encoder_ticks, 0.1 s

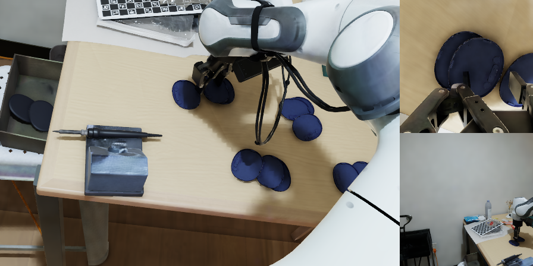R joints -57 53 35 -96 -35 135 -23, 588 -284 22, -2 6 -100, -28 96 6, 51. Camera 39 193 867, 42 -40 -82, -34 -90 26
1401,2656,2444,958,1651,3588,1791,51

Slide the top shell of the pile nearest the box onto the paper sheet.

1416,2676,2423,969,1631,3615,1801,65
